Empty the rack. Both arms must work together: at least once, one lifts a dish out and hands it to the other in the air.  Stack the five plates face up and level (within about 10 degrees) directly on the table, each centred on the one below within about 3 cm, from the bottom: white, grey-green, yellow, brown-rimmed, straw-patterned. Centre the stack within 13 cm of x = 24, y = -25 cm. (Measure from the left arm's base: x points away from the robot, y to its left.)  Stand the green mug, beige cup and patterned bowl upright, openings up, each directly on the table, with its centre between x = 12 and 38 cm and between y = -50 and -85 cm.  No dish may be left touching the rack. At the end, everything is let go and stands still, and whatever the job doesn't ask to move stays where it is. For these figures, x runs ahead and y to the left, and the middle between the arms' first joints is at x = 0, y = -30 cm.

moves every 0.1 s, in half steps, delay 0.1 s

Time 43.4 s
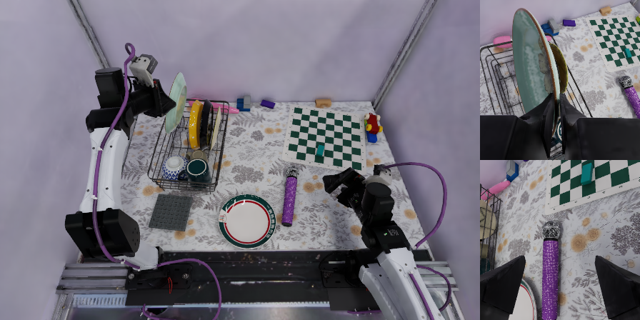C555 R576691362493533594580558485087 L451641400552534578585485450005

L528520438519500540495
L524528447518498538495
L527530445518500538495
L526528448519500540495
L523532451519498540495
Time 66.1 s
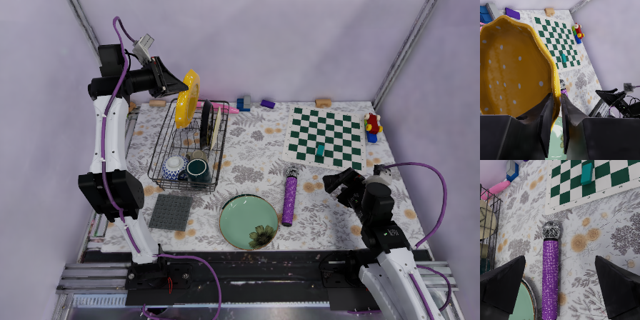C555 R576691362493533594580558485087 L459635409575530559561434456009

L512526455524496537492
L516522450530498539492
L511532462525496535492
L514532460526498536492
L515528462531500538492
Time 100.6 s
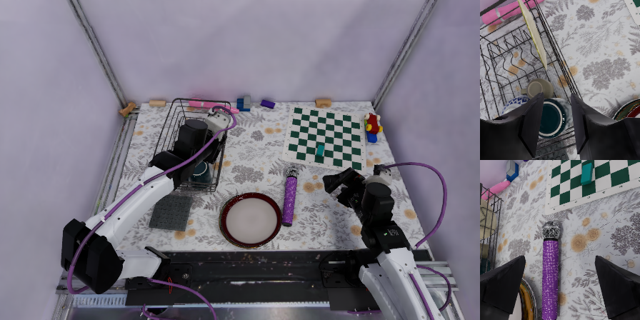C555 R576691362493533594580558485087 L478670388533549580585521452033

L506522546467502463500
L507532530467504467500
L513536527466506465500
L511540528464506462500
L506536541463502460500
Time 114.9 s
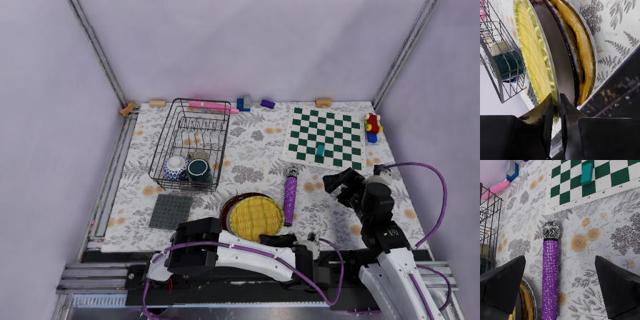C555 R576691362493533594580558485087 L517704322494562579523577441006

L467486520522506532494
L471482518517506527494
L475478516515504522494
L479480512510504515494
L482486509506502513494
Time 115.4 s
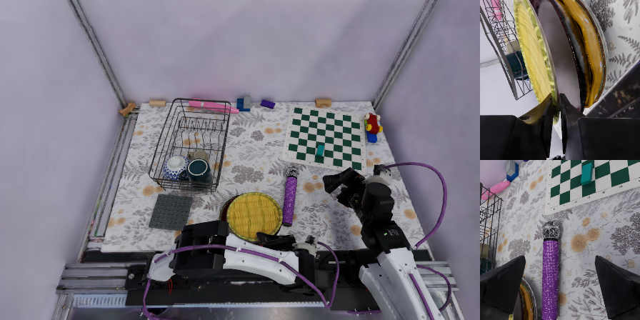C555 R576691362493533594580558485087 L515703324490554584513584447006

L488494503502500508494
L491500500
L493502499
L497504499
L499506498
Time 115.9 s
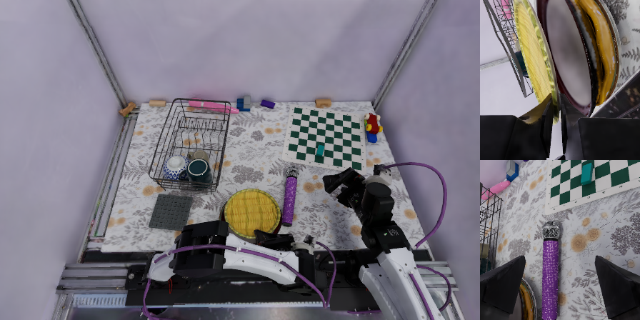C555 R576691362493533594580558485087 L514701324488552585510585449006

L499506498
L499504498
L499504498
L500504500
L500504500
L501504497
L501504497
L501504497
hold
L503506496495496498494
L506510493492490497494
L506516493492490497494
L507520492495492498494
L505510496496494497514
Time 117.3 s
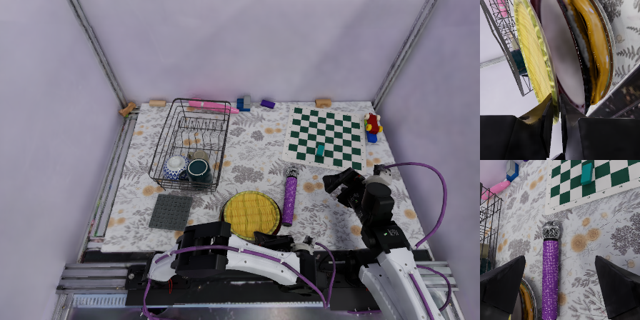C555 R576691362493533594580558485087 L514704324486554583509584447006

L506498499497494495510
L505490497497496495515
L506484495497496495505
L511478477497496495500
L516470459497496493500
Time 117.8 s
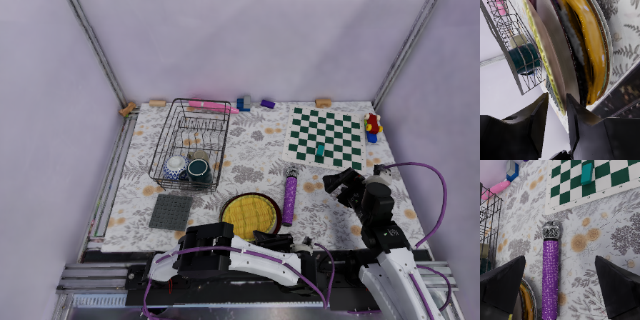C555 R576691362493533594580558485087 L513704323485553583509585447022

L518464436497496493500
L516464417496496497500
L505478436495498498500
L493490461494494501500
L482494486494490505500
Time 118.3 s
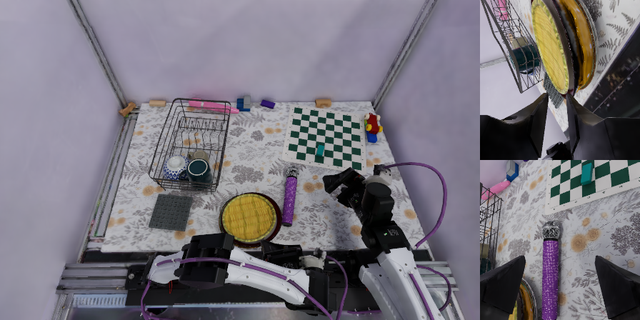C555 R576691362493533594580558485087 L518699312492554584512584447022

L483496497494490507500
L485496496496490506500
L488496497495490504500
L486494498496492506500
L485492501497494508500
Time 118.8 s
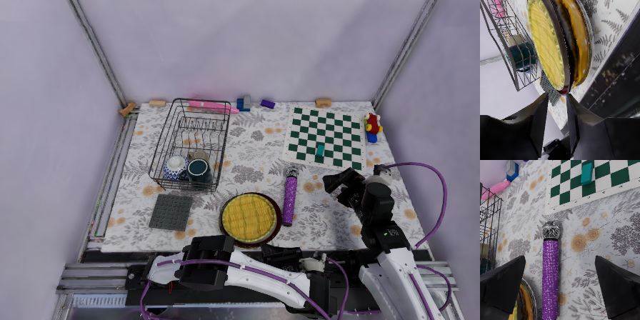C555 R576691362493533594580558485087 L518699312490556582515582446022

L483490501501498511500
L483488501502500513500
L482488504503500512500
L482486504503500512500
L482486504503502512500
L482486504503502512500
L486490502502500510500
L496496500502500504500
L500500500500500500500
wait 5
L506502504493496499494
L513502509488494497494
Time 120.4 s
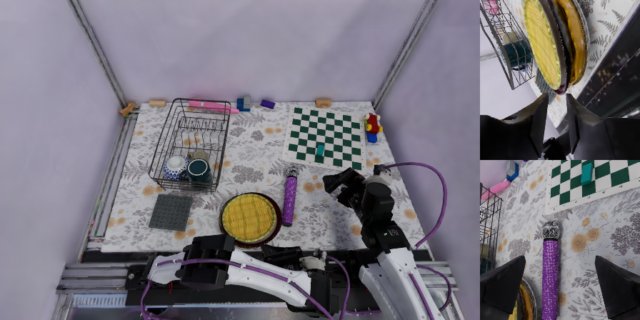C555 R576691362493533594580558485087 L518700312489558581517581444021

L524506518476488496486
L530510521469486495490
L526512517471488496494
L525516510474492497496
L524518504474494497500
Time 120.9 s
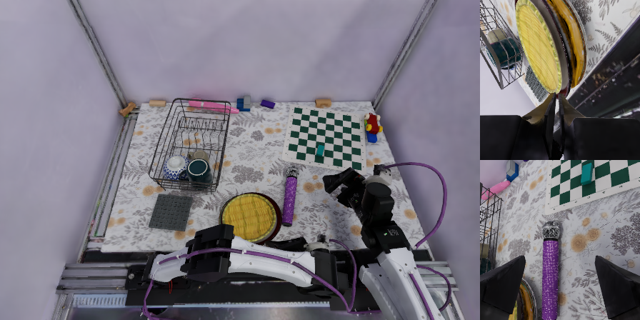C555 R576691362493533594580558485087 L522700316483568571526573437000

L528518502476494496500
L524516504480496494500
L516516506485498496500
L511518504489500496500
L511522504491502495500
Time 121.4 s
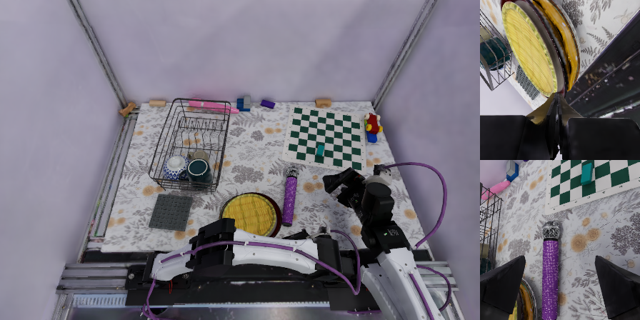C555 R576691362493533594580558485087 L523701318480575563529566431000

L512524506493502494500
L512524506495502494500
L515522504496502491500
L521520501497502488500
L522518500497502488500
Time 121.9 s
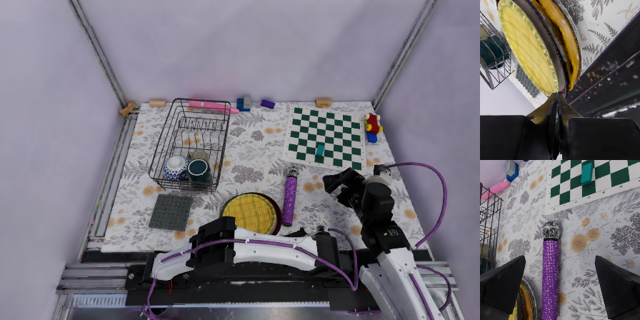C555 R576691362493533594580558485087 L522702318478575562528566430000

L522518500498502487500
L522518500498502487500
L522516500498502487500
L527514501497502484500
L531512501498502481500
L533510500500500480500
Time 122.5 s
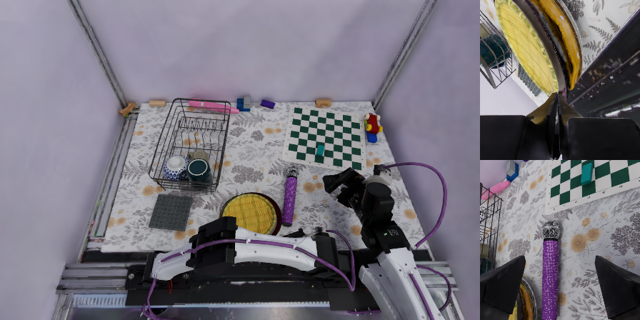C555 R576691362493533594580558485087 L520704319476575561524566429000

L535508499499500478500
L530504499500500480500
L525500497499500485500
L517498499501500488500
L508494498501500493500
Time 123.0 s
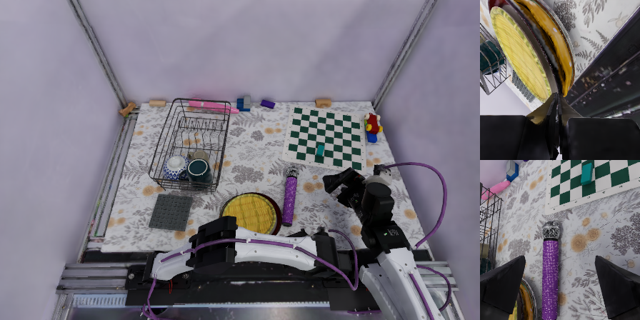C555 R576691362493533594580558485087 L524705319481577561529564429000

L504494500
L502494499
hold
hold
hold
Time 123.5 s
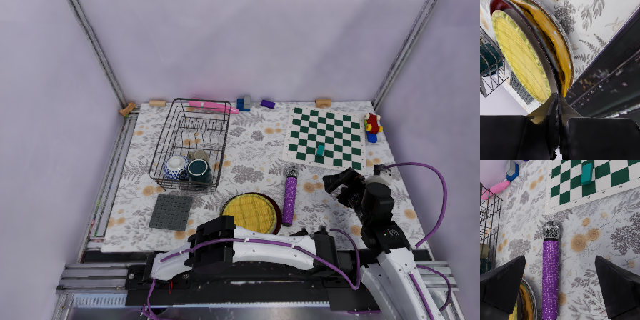C555 R576691362493533594580558485087 L525704318483577561531563429000

L495506504
L493514508
L490520511
L487524515
L489524519
L491524522
L491524522
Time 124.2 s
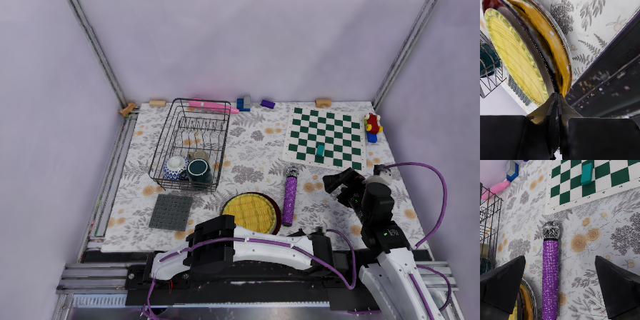C555 R576691362493533594580558485087 L523708319483578561530563428000

L490528525
L491522522
L493516519
L494512516
L493510514
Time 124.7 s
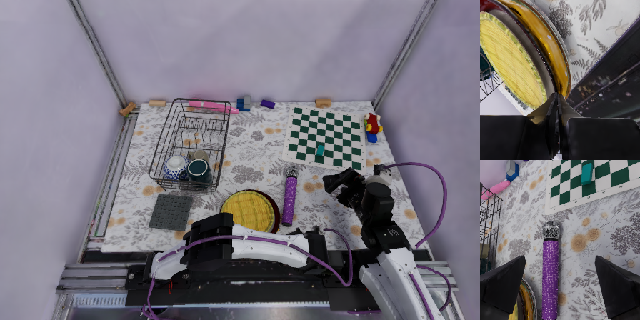C555 R576691362493533594580558485087 L522710321484578560531562428000

L499496507
L505482497
L511468490
L518456483
L510472484501500506500
L497494488502498513500
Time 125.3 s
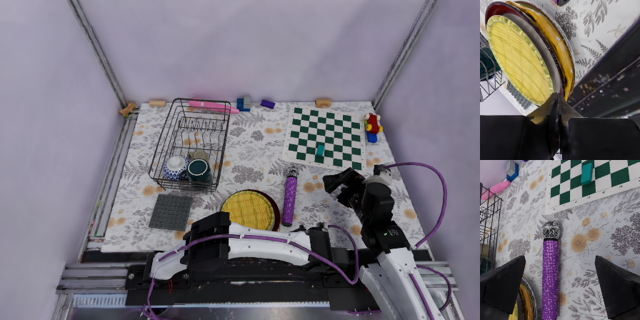C555 R576691362493533594580558485087 L526703320488579560534560428000

L489514490501500515500
L491516491502500513500
L498514490502500508500
L498514490502500508500
L500512491501500506500
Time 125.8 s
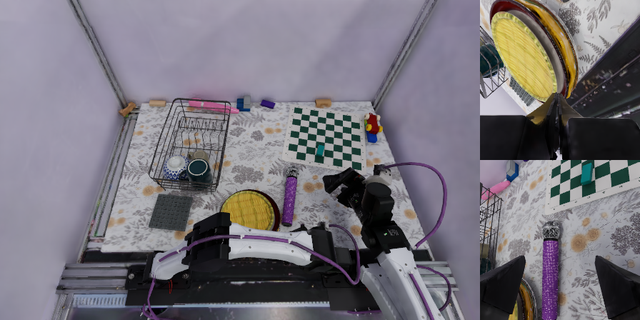C555 R576691362493533594580558485087 L524703320484578561532562428000

L500508496
hold
hold
L501496502
hold
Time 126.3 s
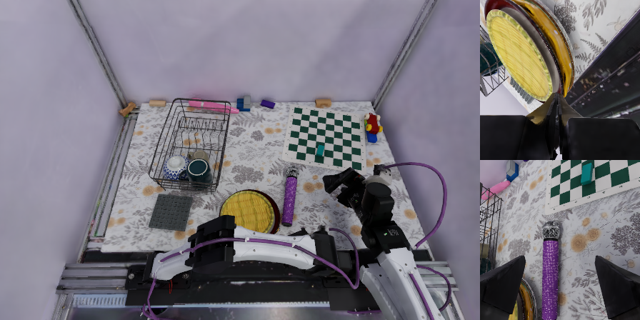C555 R576691362493533594580558485087 L524705319482577561530563429000

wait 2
L501480502
L498462501
L486438513496500491500
L471424527491498482500
L448430544488500475500
L433440560484500466500
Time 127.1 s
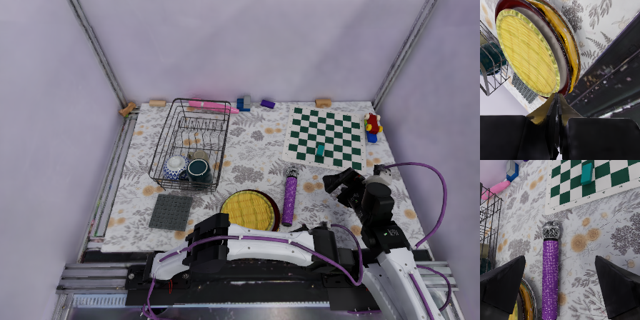C555 R576691362493533594580558485087 L522696321486579560534560428000

L441462563483502464500
L456484561483502464514
L467500557484504466506
L464508559483506468505
L478506543486508476500
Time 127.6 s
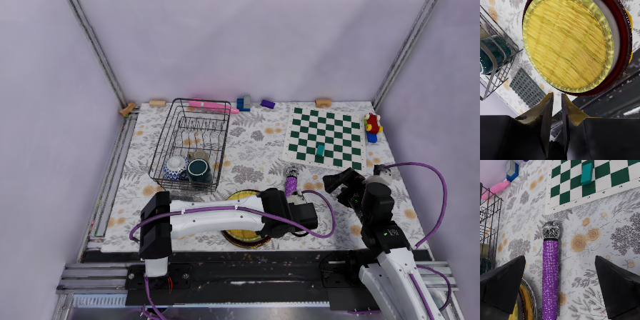C555 R576691362493533594580558485087 L506689334497585552548547426003

L481500544487506473508
L479500545490506474509
L461506554488504475507
L470502545490502478500
L474498548492502477510
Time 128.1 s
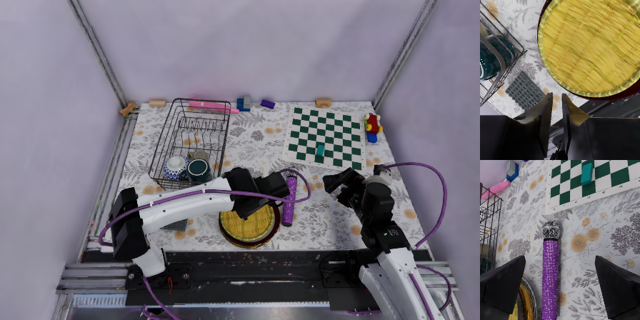C555 R576691362493533594580558485087 L496688345505588547556536426011

L476500547492504477510
L462506556490502478507
L469504546491502482500
L473500546494502483510
L473502546494502483510
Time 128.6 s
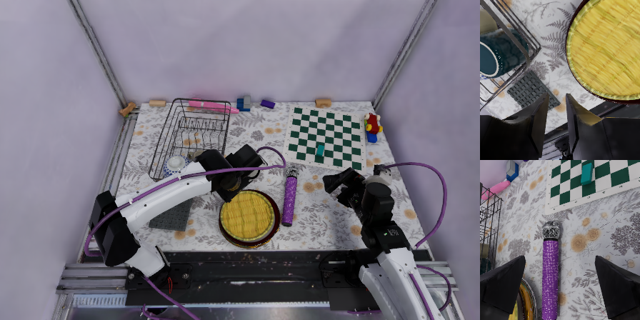C555 R576691362493533594580558485087 L487687354509590543564528428023

L460504556494500483507
L469502548497500484500
L469500548497500484510
L470500549497500484510
L460498561497496484508
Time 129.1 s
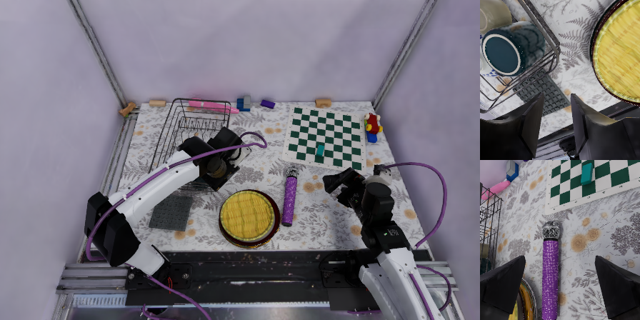C555 R576691362493533594580558485087 L477687362510592538570521431039

L470496554500498487500
L476494556500498487511
L475494560498498487511
L461494572498494487508
L468496559499496489500
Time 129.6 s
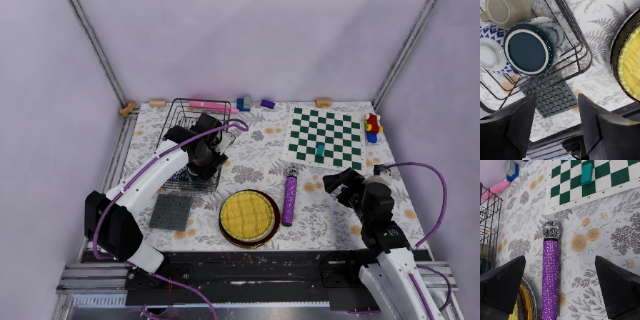C555 R576691362493533594580558485087 L466686372508593537578517439051

L466498554498496490512
L466498554498496490512
L456498565498492490509
L462502556498494492500
L462504551499496489500
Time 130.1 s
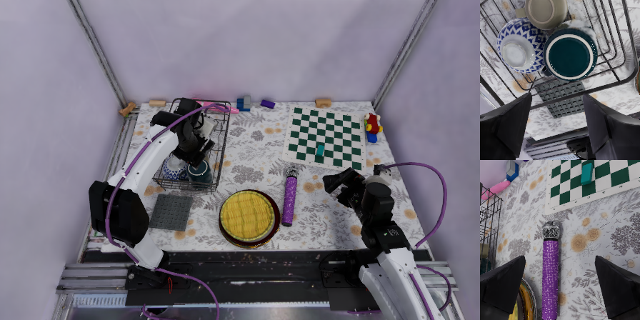C555 R576691362493533594580558485087 L454686382505594535584514448062

L463506553498496487500
L450504563499494485500
L460504556501494488500
L469518546502498486500
L482524537503502483500
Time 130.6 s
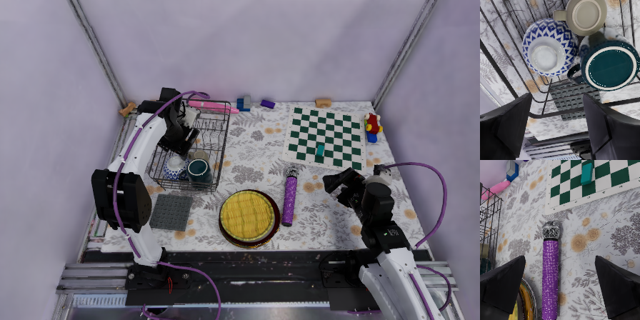C555 R576691362493533594580558485087 L443688390505594533589511457062

L485526538504502480500
L483528543504502480500
L489524543508502483500
L500522538508506485500
L509518533512508488500
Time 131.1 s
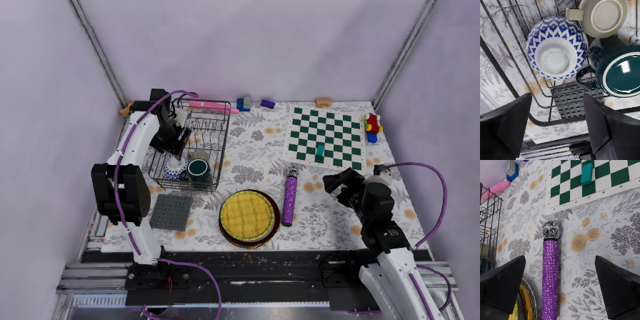C555 R576691362493533594580558485087 L439692392509595529591504460062

L512520530511508490500
L512526525509508491500
L509532520507508492500
L510536515505508491500
L510530515506508493500
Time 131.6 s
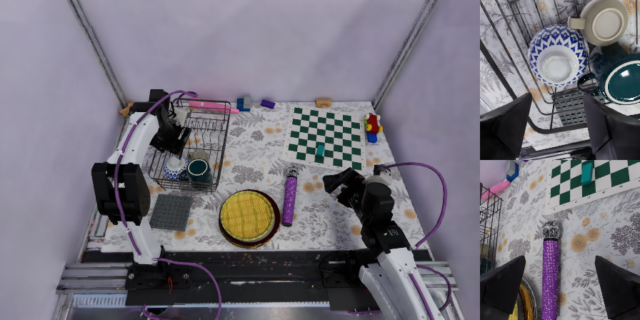C555 R576691362493533594580558485087 L439694394511594531591503459062

L509522518507508492500
L509518518507506492500
L508516516506506493500
L509516514506506493500
L509516514506506493500
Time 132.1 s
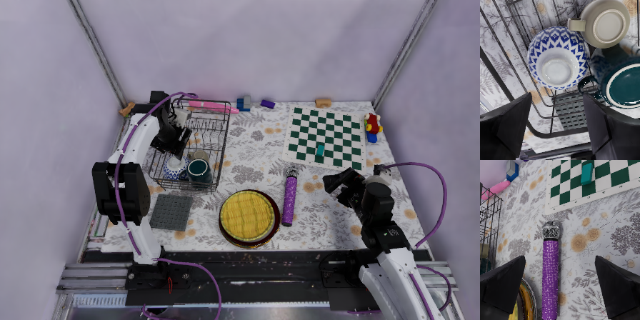C555 R576691362493533594580558485087 L439695394511594532591503459062

L506514513504506494500
L505508511505504496500
L502502510
L502502504
hold
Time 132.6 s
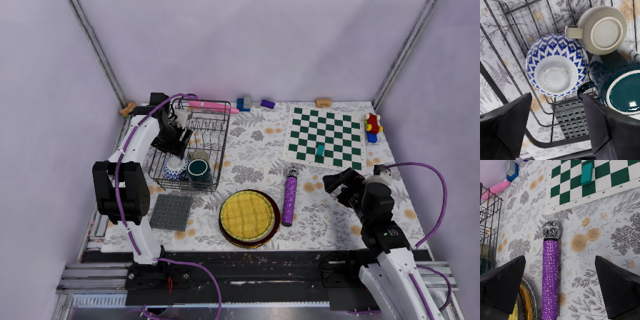C555 R576691362493533594580558485087 L440697396515593534590502456062

hold
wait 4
L497510499
L496518500497500499500
L495526503
L494528507
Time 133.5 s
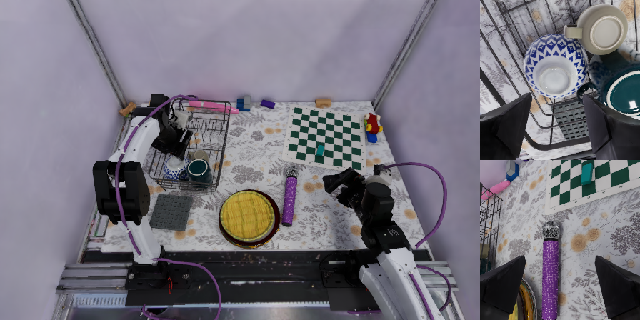C555 R576691362493533594580558485087 L440699395515593533590501457062

L495548509
L500564509
L500562509
L502548514
L502522519506500499500
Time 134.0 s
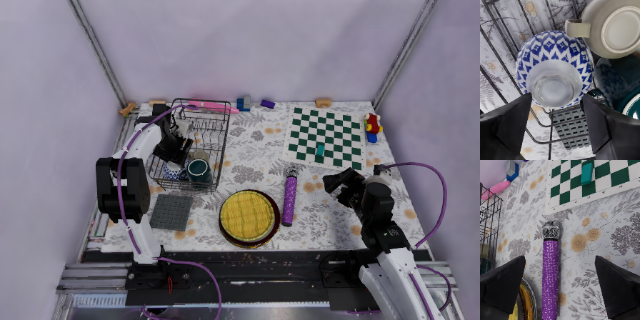C555 R576691362493533594580558485087 L439709394515594530590500457062

L501512517506500499500
L502510513504500498460
L502510508502500499460
L504512505499500498460
L504514503497500499460
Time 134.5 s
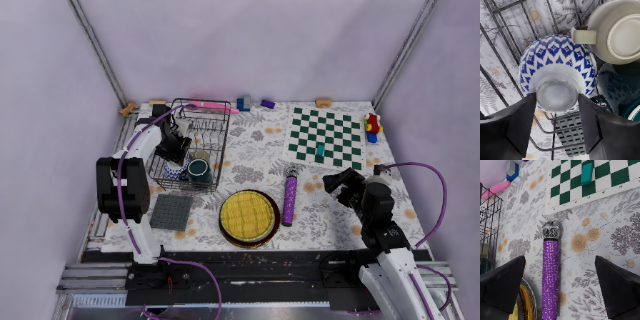C555 R576691362493533594580558485087 L439709396515593533590501457050

L504514503498500501460
L504514503498500501460
L503514501
L501514502
L501498502
L501482502
L499452503
L498424501
L498424501
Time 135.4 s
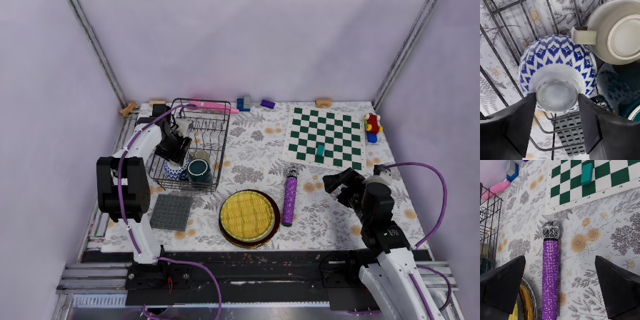C555 R576691362493533594580558485087 L439708396515594531590500457050

L498398501
L496384502506500499490
L494380501507500501490
R492494506497496504500 L494370501509500500490
R483486510497490508500 L497374495506500499490
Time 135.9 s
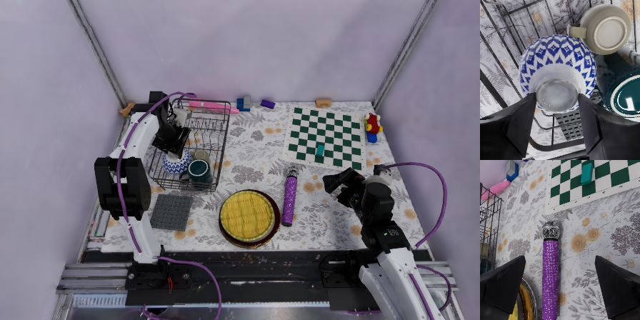C555 R576691362493533594580558485087 L440694398516593532590499456050

R476480514496488511500 L498382487
R459456526496478520500 L519390484510498484490
R445434537496472529500 L537400476515498471490
R434422547495464536488 L561410471522498457490
R427420548495460540488 L579398471532496450490
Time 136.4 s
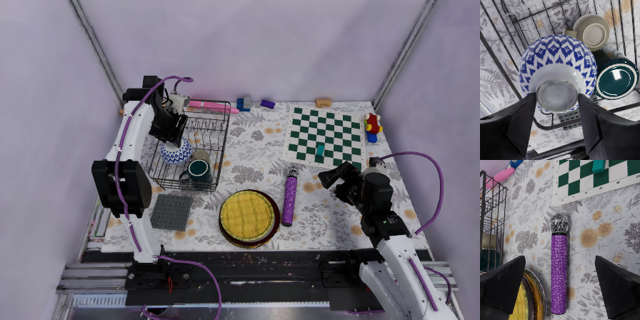C555 R570688366480541589576564488084 L443683398524591533590493457050

R426420544496458544482 L593394472539494446490
R425416542497456546490 L602392483542494445490
R427414541497456546486 L608400493543496442490
R428410540500456547492 L615408499542500438490
R433410541500456547486 L613414500539502437490
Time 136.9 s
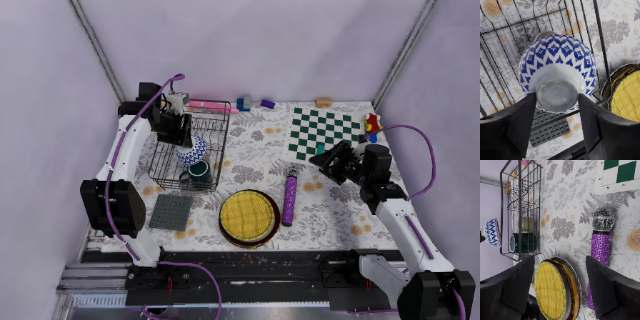C555 R558679376451540577560580497060 L457677392545577545587473459050

R437412539497456546491 L609410502538504436490
R441412539496456544488 L606404501540506435490
R444412535496454544493 L606400499539508433490
R448416531494454543494 L602398496539510433490
R449420528493452541500 L598396496538512431490
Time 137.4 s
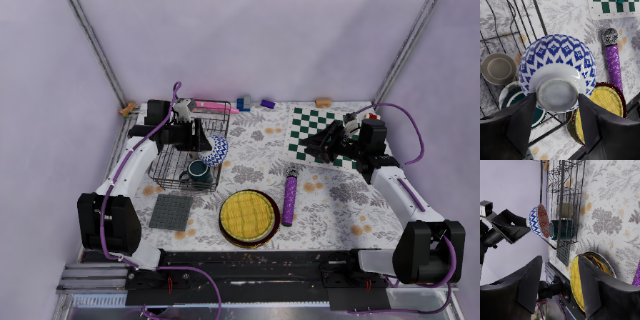C555 R547668386426528561538593503046 L473678390565556551576450458050

R452422525490450540500 L595394495538512431490
R453424522489450538500 L590392493538514431490
R447430514488448536500 L588390489538516431490
R443436507488446535500 L582386486540516430490
R432450488490456527500 L571384486539514437490
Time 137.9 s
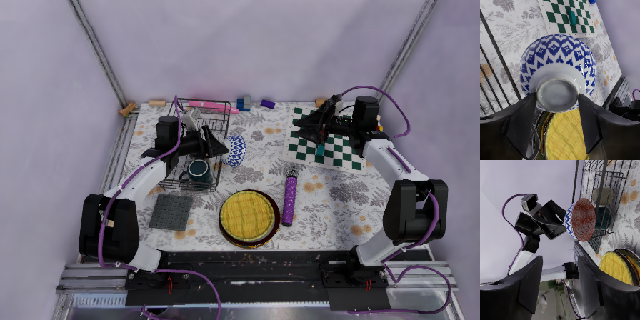C555 R540659395409514539516599502045 L487679387581528551554429454050

R432464477493466519500 L557388489539512446490
R440472471497478512500 L545396492537510456490
R451476477500484509500 L534406493533508462490
R465484486499490507500 L525416493528506471490
R471494490497492504500 L521420492526504476490
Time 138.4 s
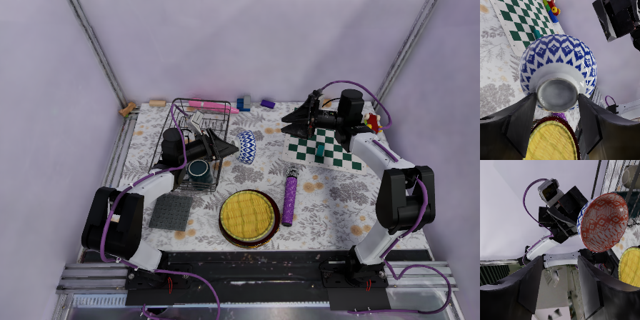C555 R529654392404507526508600502045 L495674386587506550536423447050

R474500492496494502500 L517426494526504479490
R474504492 L516432492525502482490
R475504494 L515440495521502483490
R475504494 L514442493521502483490
R476504496 L515440495521500483490
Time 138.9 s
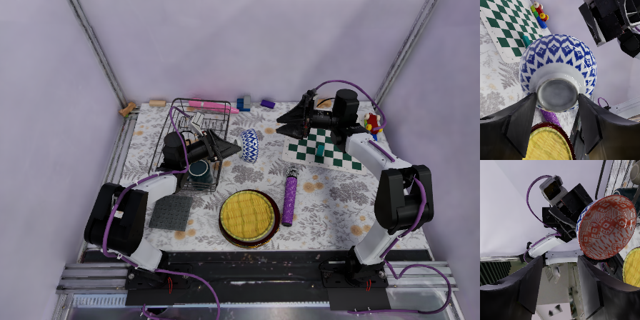C555 R525654390403506523507600502045 L497672385588499548530423444050

R480506496 L512440497519500484490
R486506498 L508440498518500487490
R491506500 L504440500519498489490
R493508499 L504442500520498491490
R495508498 L504444500518498491490
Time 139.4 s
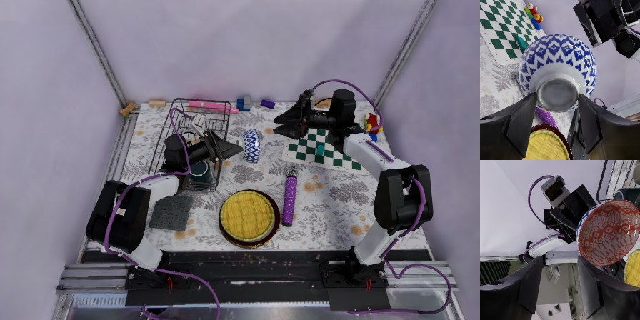C555 R524654390403506523507600502045 L498672384588495547527423443050

R494508496 L503448501516498492490
R495508498 L501454502514498493490
R495508498 L499460503511496495490
R497506499 L499466503509498496490
R500504500 L499472503507498497490
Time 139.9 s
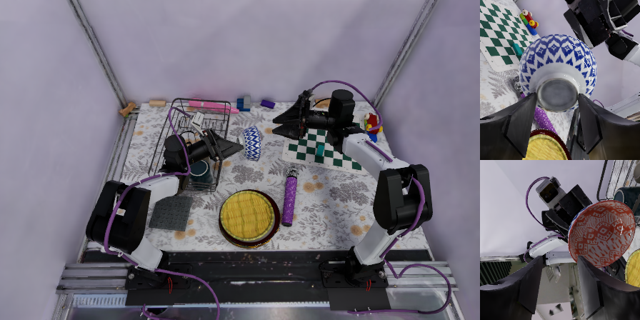C555 R523654390403506523507600501045 L498668384588491547525425439050

L500482504
L500492504
hold
hold
L500504500
